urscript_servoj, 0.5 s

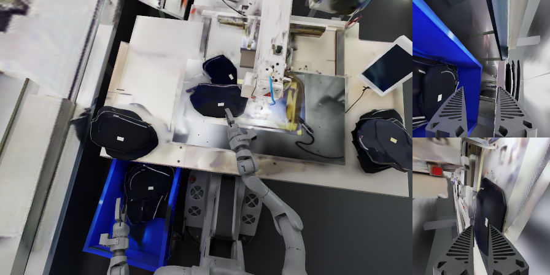R joints -47 -17 -50 -101 118 31 -48, 734 74 535, 85 35 -40, -37 -15 -92, 36. L joints 154 -8 -54 -122 -128 32 0, 190 572 393, 88 29 -38, 36 12 93, 83. Camera 289 110 1719, 24 5 -97, 15 -99 -1
servoj([-0.8178, -0.3038, -0.8640, -1.7714, 2.0547, 0.5472, -0.8462]) # right
rq_move(178) # right
servoj([2.6847, -0.1370, -0.9410, -2.1354, -2.2334, 0.5622, 0.0026]) # left
rq_move(78) # left

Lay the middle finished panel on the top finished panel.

servoj([-0.7809, -0.2671, -0.8757, -1.7068, 2.0659, 0.5451, -0.8318]) # right
rq_move(177) # right
rq_move(74) # left
